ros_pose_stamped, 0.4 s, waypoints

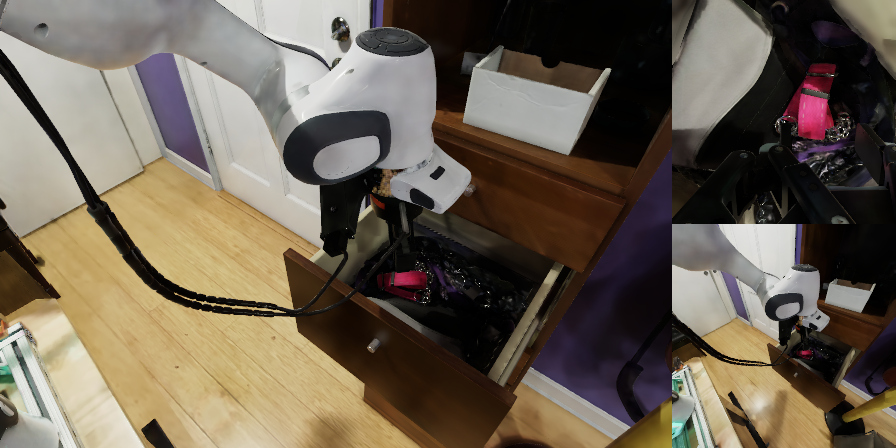R 586 -218 -175, 13 -2 -99, 66 75 7, 51. Camera 227 -467 316, 48 53 -70, 72 -70 -4
pose: {position: {x: 0.5860, y: -0.2182, z: -0.1748}, orientation: {x: 0.356, y: 0.932, z: 0.015, w: 0.066}}
gripper: {position: 0.0509}

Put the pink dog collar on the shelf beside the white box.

pose: {position: {x: 0.6063, y: -0.2234, z: -0.1883}, orientation: {x: 0.395, y: 0.917, z: 0.010, w: 0.049}}
gripper: {position: 0.0498}
